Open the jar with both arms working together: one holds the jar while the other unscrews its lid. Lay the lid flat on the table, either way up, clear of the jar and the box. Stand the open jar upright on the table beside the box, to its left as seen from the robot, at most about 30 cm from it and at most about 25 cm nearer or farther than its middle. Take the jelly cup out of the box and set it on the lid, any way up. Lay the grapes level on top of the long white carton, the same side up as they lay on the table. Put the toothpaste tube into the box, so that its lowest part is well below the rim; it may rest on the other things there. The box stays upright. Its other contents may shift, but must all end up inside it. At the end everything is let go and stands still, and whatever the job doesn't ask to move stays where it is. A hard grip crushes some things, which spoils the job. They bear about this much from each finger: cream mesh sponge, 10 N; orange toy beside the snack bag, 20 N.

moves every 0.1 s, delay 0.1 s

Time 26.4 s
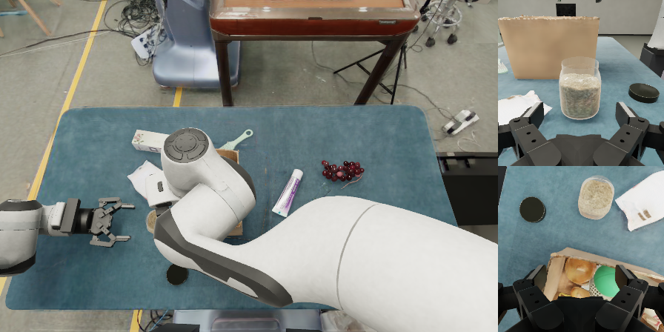C567 R469676294484599495471500596081e559564226 L417706291597526502502499400085e393586242

R506504516
R505504513
R506503513500499501500
R507504515
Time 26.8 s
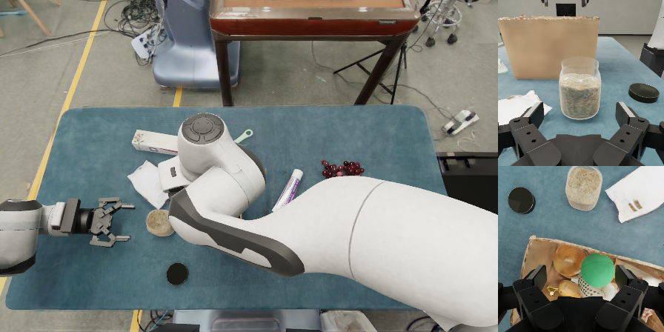C567 R472677302483598495471500596081e562567231 L417706291597526502502499400085e393586242

R507505512
R504503508
R502501506500500501500
R502502507
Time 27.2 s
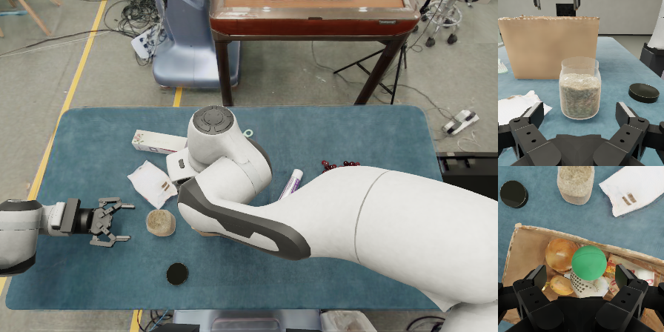C567 R475679306481598495471500596081e564569234 L417706291597526502502499400085e393586242

R503503507
R503502507499499501500
R502501506
R502501504
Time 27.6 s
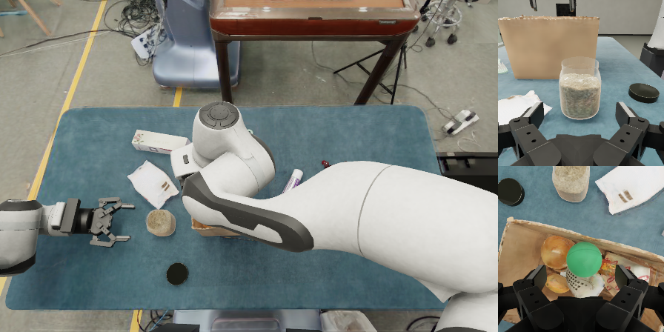C567 R476680309480598494471500596081e565570235 L417706291597526502502499400085e393586242

R501501502
hold
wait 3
R495509499
R490518499
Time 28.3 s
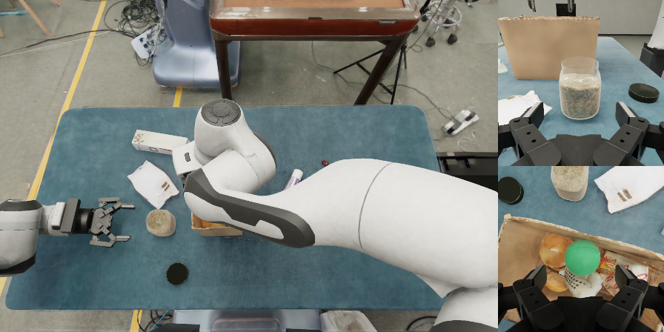C567 R476681310480598493470500595081e565572237 L417706291597526502502499400085e393586242

R490527499
R497527501
R502517503
R500513501
